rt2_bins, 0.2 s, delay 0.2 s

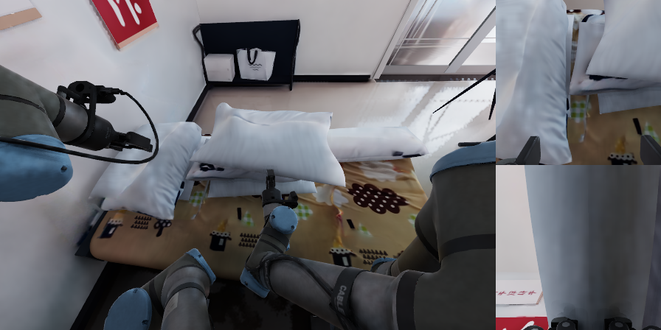R 523 -11 315, 99 12 3, 3 0 -100, 21. L 373 375 570, 49 1 -87, 3 -100 0, 88. Camera 68 -3 907, 62 11 -78, 12 -99 -5

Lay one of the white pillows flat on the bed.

0 129 129 136 128 128 128 254 128 128 128 128 128 128 0
